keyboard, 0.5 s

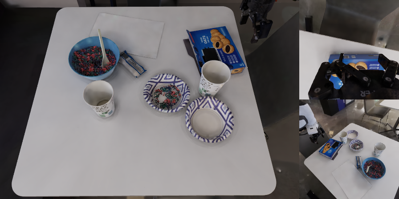R 342 576 555, 8 100 -3, 20 -4 -98, 89. Camera 669, 0 89 45, 100 0 0

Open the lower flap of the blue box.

> d2 f55 w2 i1 e2 j1
